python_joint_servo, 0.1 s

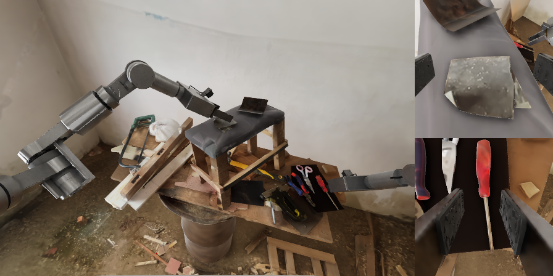R joints 122 -58 -85 -96 34 100 -3, 535 -507 76, 51 4 -86, 7 -100 -1, 33. L joints -152 -94 140 -74 -61 62 6, 664 -52 346, 25 -78 -57, -91 -39 14, 94. Torso joints 387. Base. Head 0 40. Camera 57 2 732, 77 0 -64, 0 -100 0
right.servo_j([2.138, -1.020, -1.486, -1.678, 0.599, 1.739, -0.061])
right.gripper.move(0.033)
left.servo_j([-2.645, -1.633, 2.451, -1.288, -1.067, 1.080, 0.104])
left.gripper.move(0.094)
torso.move(0.387)
base.move(0.000, 0.000, 0.000)
head.move(0.000, 0.698)

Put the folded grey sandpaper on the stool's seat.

right.gripper.move(0.031)
left.servo_j([-2.666, -1.628, 2.393, -1.330, -1.059, 1.149, 0.090])
base.move(0.000, 0.000, 0.001)
head.move(0.000, 0.696)
